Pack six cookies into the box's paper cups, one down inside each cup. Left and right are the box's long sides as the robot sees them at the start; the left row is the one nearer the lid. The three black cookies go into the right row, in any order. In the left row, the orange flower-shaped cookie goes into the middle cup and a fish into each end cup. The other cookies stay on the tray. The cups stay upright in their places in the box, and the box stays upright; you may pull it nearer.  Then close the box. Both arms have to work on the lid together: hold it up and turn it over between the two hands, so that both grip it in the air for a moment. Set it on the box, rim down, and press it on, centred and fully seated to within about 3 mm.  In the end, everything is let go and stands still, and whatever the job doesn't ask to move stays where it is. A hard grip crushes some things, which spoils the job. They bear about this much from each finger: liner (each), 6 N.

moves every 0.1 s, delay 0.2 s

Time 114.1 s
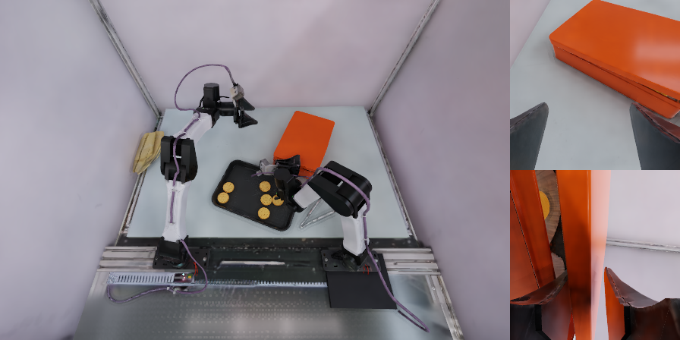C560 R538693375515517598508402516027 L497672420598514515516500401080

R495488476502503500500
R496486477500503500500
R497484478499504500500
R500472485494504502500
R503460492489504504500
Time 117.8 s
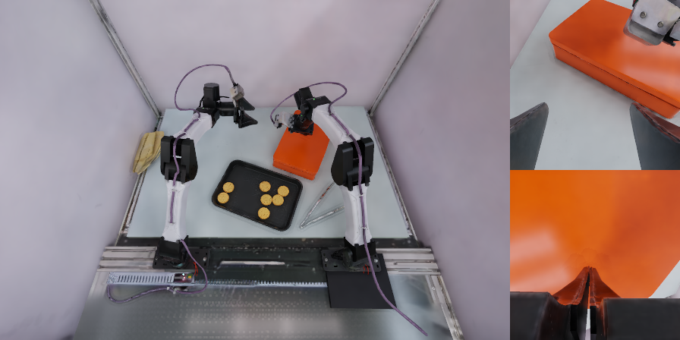C560 R552692408492593535515467593000 L497672420598514516516500401080

R499526495497500500500
R500529490494500500500
R500531487493500499500
R500532485491500499500
R501533483490501499500
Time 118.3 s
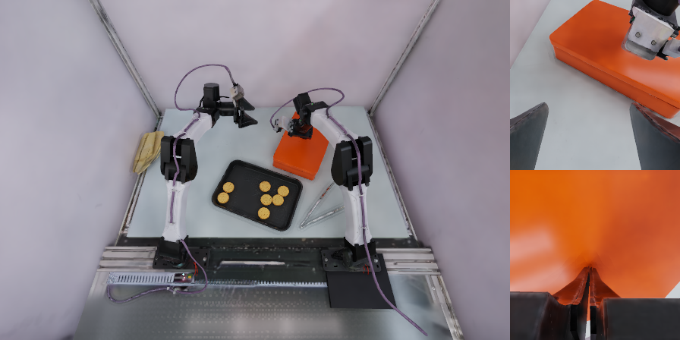C560 R552696407492594534515467593000 L497672420598514516516500401080

R501536482489501499500
R501538480488501499500
R502540478487501498500
R502542476485501498500
R502545474484501498500
R502544474484501498500
R502544474484501498500
R502544474484501498500
R502544475485501498500
R502544475485501498500
R502544474484501498500
R502544474484501498500
R502544474484501498500
R502535480488501499500
R501526485491501499500
R500509494496501500500
R498492503502501501500
R500470497502501501540
R501448492502501501540
R504440477502501500540
R507439463502501500540
R509448454501501500538
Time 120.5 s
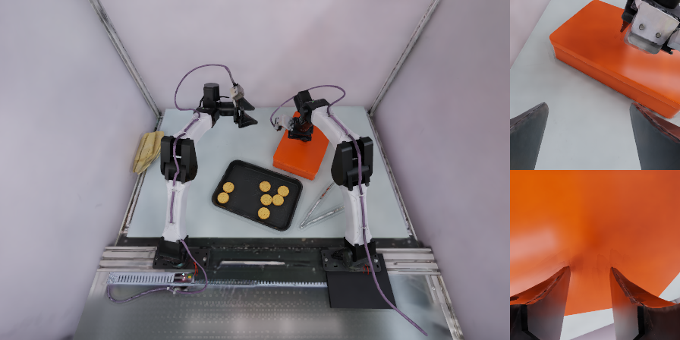C560 R552689407492593535515467593042 L497672420598514516516500401080

R511458454501501500524
R508474465
R505487472
R502496483
R501500488
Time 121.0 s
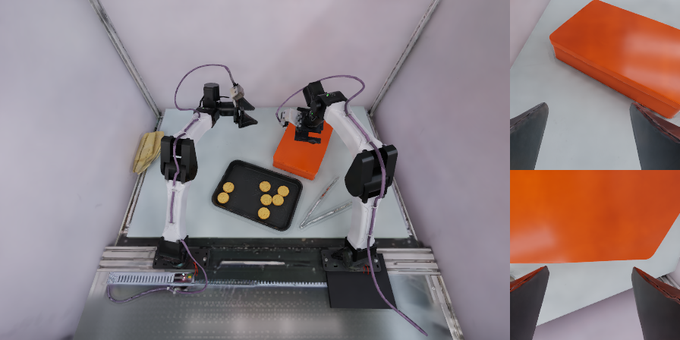C560 R556672394491592537515464592080 L497672420598514516516500401080

R500499491
R499498492
R499498492
R499497492
R499497493
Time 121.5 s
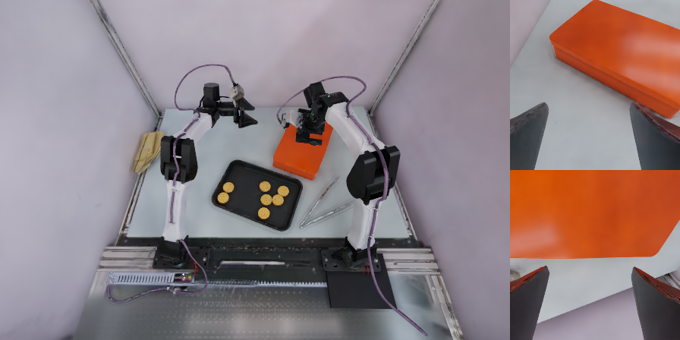C560 R556673393492593536515465593080 L497672420598514516516500401080

R499495496
R499497498
hold
R501502501
R501502501
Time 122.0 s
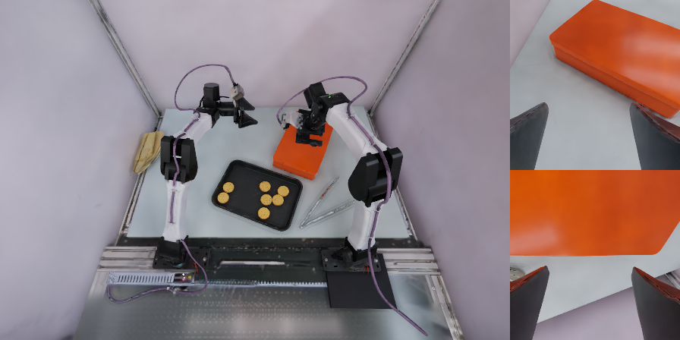C560 R556671391492593536516465592080 L497672420598514516516500401080

R501501502
R500501502
hold
hold
hold
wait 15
